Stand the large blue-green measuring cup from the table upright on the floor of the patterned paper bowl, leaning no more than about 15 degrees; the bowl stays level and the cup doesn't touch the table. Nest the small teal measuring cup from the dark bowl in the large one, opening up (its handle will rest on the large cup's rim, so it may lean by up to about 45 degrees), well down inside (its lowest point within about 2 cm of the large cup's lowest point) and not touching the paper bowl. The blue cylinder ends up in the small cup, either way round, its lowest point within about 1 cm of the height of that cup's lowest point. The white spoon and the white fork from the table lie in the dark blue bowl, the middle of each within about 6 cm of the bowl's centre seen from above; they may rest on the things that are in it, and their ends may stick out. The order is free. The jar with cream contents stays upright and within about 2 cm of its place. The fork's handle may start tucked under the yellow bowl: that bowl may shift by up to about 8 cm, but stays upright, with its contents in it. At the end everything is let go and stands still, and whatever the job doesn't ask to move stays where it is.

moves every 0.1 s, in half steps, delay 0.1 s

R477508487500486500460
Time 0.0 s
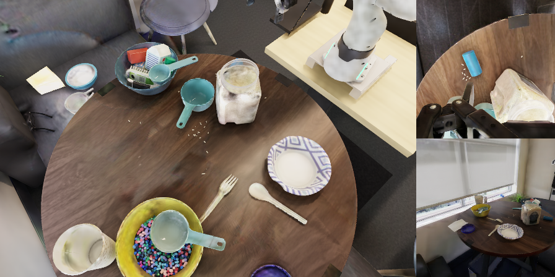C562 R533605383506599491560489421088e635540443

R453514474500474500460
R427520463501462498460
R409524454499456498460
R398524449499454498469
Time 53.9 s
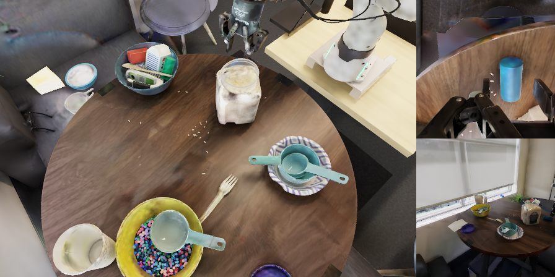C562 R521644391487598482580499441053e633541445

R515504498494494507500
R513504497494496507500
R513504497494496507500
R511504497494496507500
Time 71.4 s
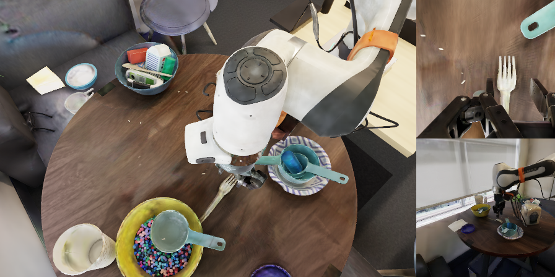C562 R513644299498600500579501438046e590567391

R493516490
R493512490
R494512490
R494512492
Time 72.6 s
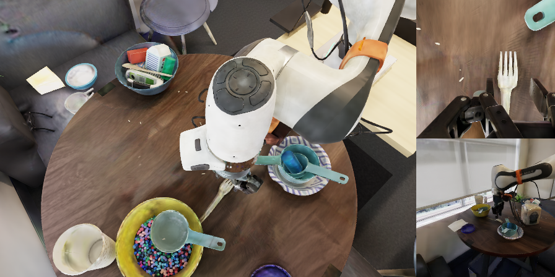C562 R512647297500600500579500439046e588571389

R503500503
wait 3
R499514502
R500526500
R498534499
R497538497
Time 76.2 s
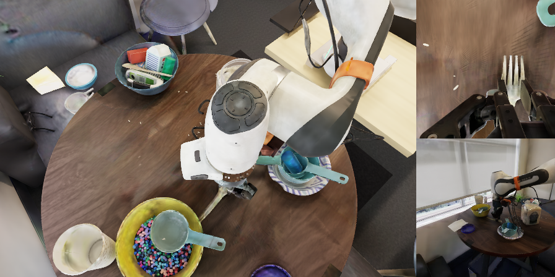C562 R511655296500600500579500438021e587573388

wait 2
R500472515501502498490
R499442525501506498490
R487436546501514498490
R478436562501522498490
R471448575501528496490
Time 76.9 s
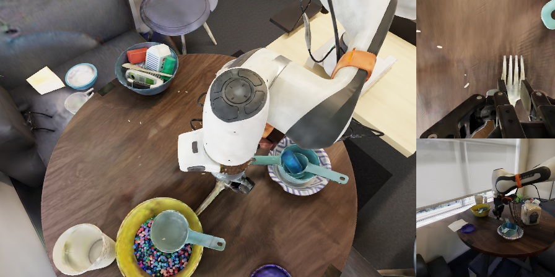C562 R509651300498600500576502435021e587571390

R469462581500532494490
R470470579498534493490
R471472575496534493490
R474472572496534493490
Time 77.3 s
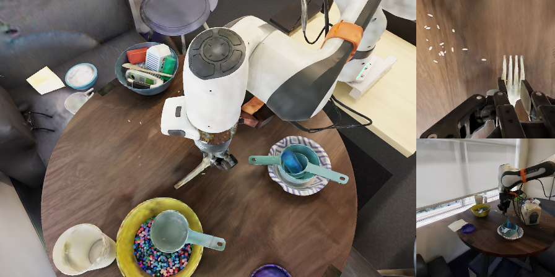C562 R501646312497600502565504424021e588567395

R473470567496534493490
R473470565496534493490
R474468563494534492490
R474468563494532492490
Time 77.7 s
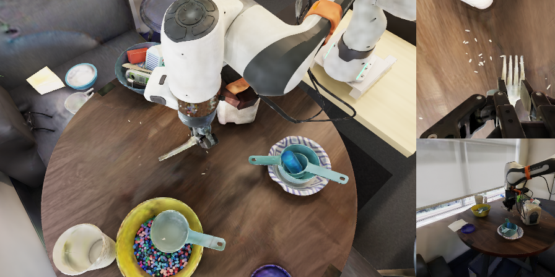C562 R494643324497600503551504414021e587564399

R474468563493532494490
R474468563495532495490
R474470563496534493490
R474470561494534492490
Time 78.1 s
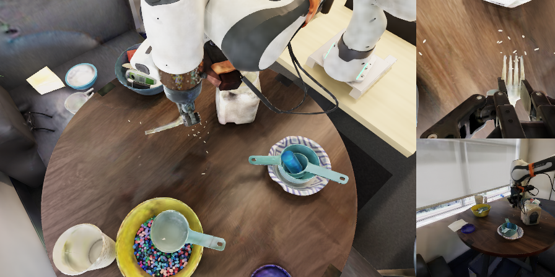C562 R487640337497600503535504407021e586562403

R473470559494532492490
R469468558493532494490
R468468555493532494490
R466466553493532494490
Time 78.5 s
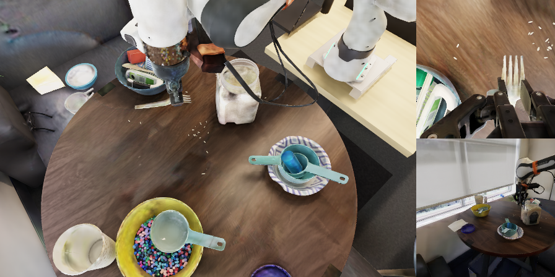C562 R480637349497600503519504402021e585562406

R465466550493532494490
R461464549493532494490
R459464549493532494490
R455466548493532496490
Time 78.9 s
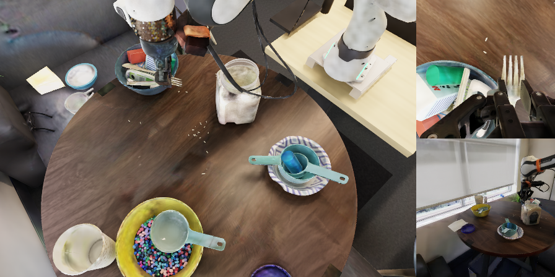C562 R474634361498600503501503400021e584561410

R455470543493532496490
R465478521493522496490
R468496512493518494490
R470510504493516494490
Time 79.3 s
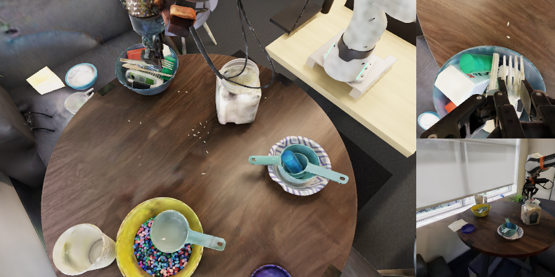C562 R469631372498600503486503401021e582562412

R474514497493512494490
R480522488493508496490
R485524479495502496490
R487522471494500498490
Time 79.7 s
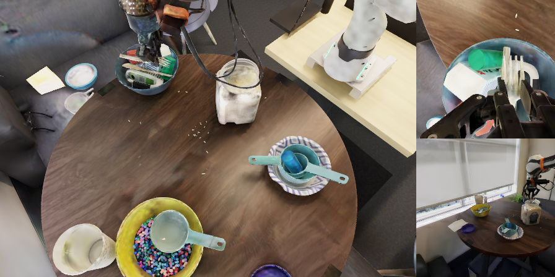C562 R467634376499600503479503402021e580563413

R488522470492500498490
R490514470492500500490
R492514471492498500490
R493514473492498500490
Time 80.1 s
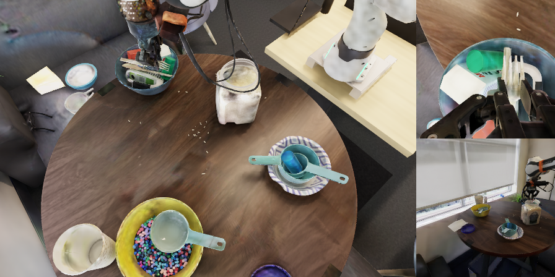C562 R466637376500600504479503402021e579564412

R495516474492498498490
R495518472492498498490
R494514471492498500490
R494508471492498500490
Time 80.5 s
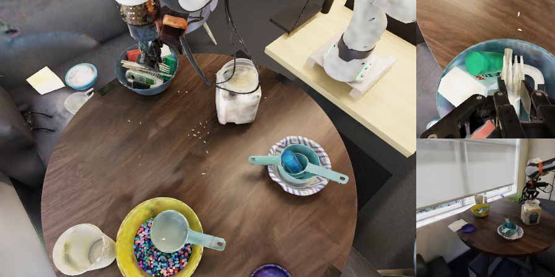C562 R466639376500600504479504402021e579564412

R494504471492498500490
R495500472492498500490
R495500472492498500490
R495500472492498498514
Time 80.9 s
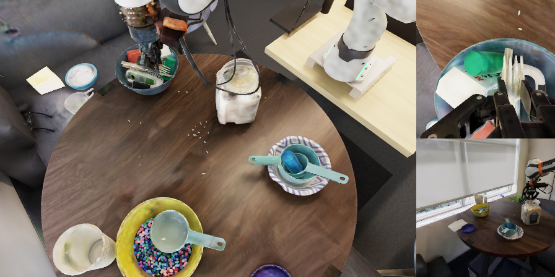C562 R466640376500600503479503402021e579565412

R496500476494498498514
R495498482496498499514
R493498488498498499505
R491498493
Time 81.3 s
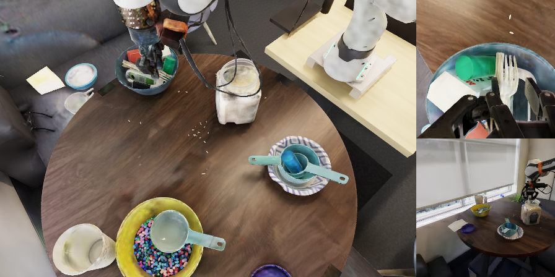C562 R466640373500600500478500402035e579565412

R494498498
hold
hold
R503498505
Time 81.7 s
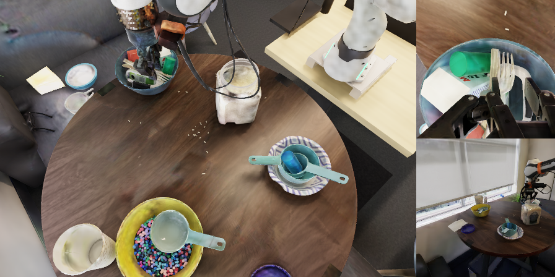C562 R465640372500600500479500402034e578566411

R505498505
R503498505
R503500503
hold
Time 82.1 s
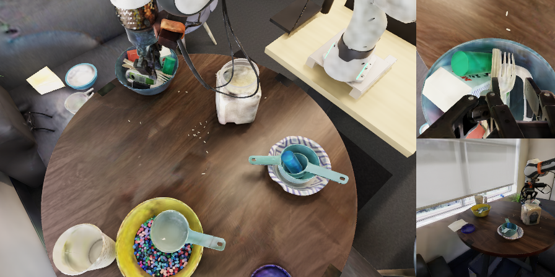C562 R465640372500600500479500402034e578566411

hold
hold
R502474501
R502450501
R508420502
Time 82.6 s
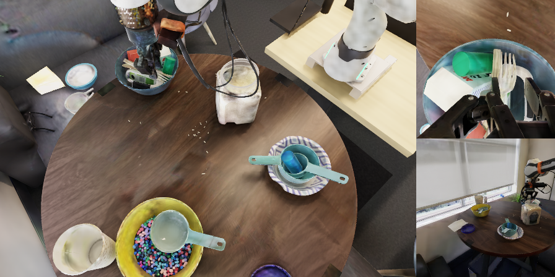C562 R465639373501600500479500402034e578566412

R513400504
R528394510499500502540
R543394518499500502540
R537426517501500502540
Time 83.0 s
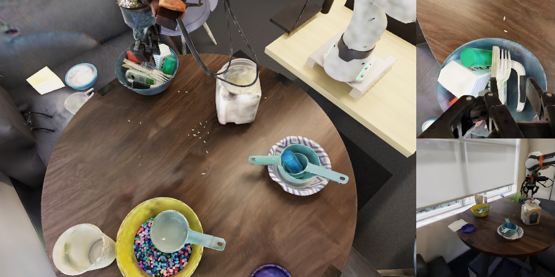C562 R467626373501600500480500402042e579565412

R529456514502500501540
R520486512502500501531
R512504508504500499521
R510508507504500499512
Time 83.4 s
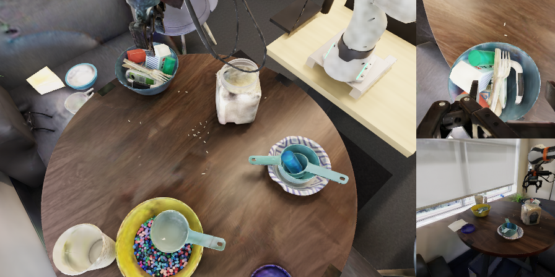C562 R470618374500600499480499402081e581562414

R510506507
R509504507
R506500508
R504496507
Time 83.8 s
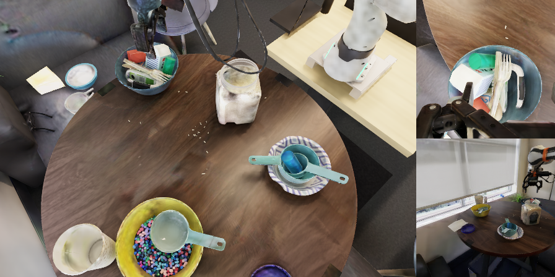C562 R471619374502600499480500402088e582562414

R502494507
R501494504
hold
hold
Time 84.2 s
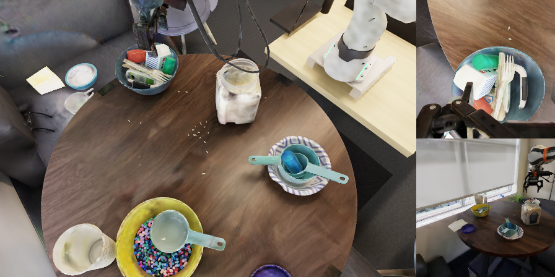C562 R472618375501600501480501402088e583561414

R494502498
R495504496
R495504496
R497502497
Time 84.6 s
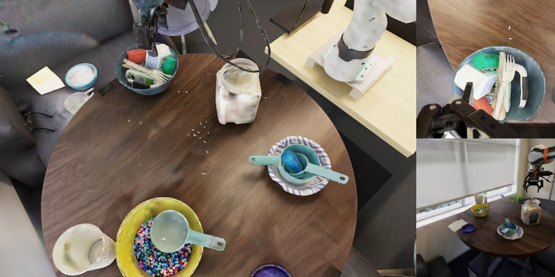C562 R472618375501600501480501402088e583560414

hold
hold
hold
hold
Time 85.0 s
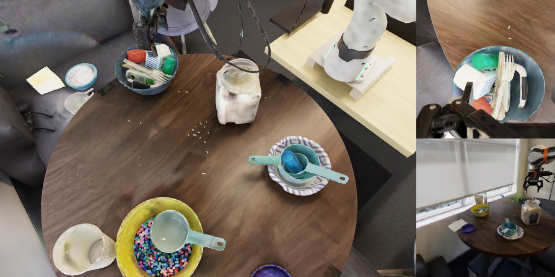C562 R471619375501600501480501402088e583560414

hold
hold
hold
hold
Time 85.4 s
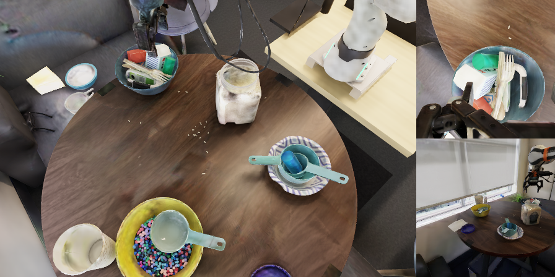C562 R471619375501600501480501402088e583560414

hold
hold
hold
hold
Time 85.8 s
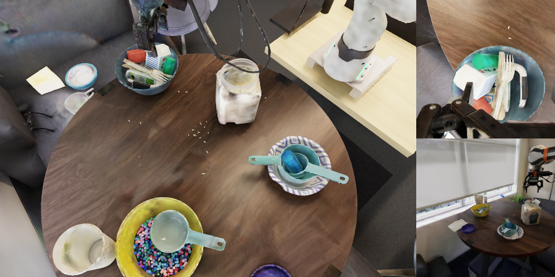C562 R471619375501600501480501402088e583560414

done
